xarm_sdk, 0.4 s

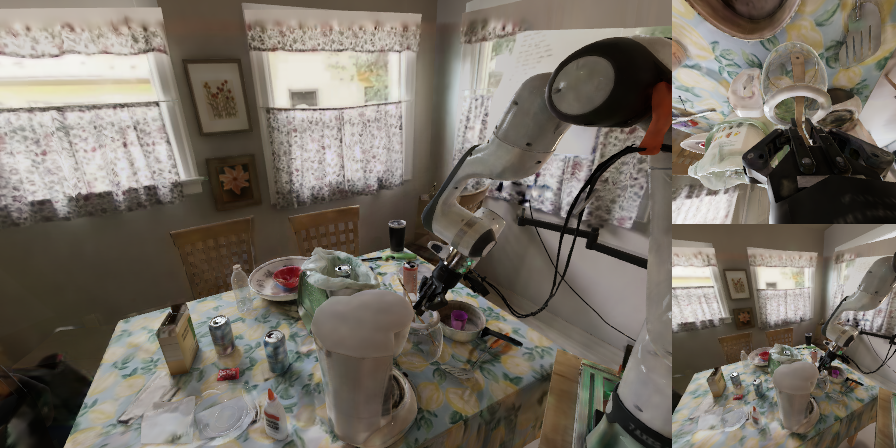R 466 -119 158, 40 41 -82, -71 70 0, 22. Camera 158 552 722, 63 -68 -36, -75 -66 -7
arm.set_servo_cartesian([466.1, -119.1, 157.6, 179.7, 34.5, -134.8])
arm.set_gripper_position(210)

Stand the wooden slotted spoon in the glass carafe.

arm.set_servo_cartesian([472.7, -124.9, 147.5, 179.8, 34.6, -134.7])
arm.set_gripper_position(1)
